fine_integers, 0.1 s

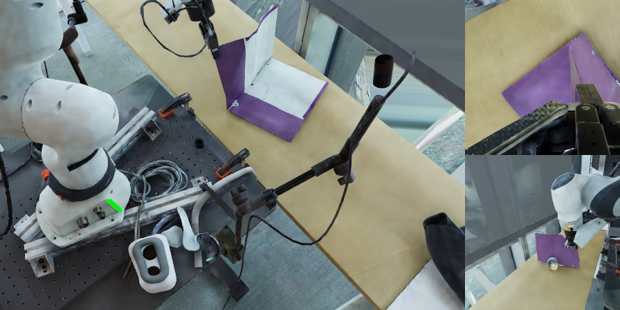R 478 172 207, 1 -43 -90, 36 84 -40, 2. Camera 15 -503 990, 32 41 -86, 79 -62 0
47797,17166,20715,5394,29304,-6632,212

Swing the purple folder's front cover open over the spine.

48346,17831,20381,6147,28714,-7593,5
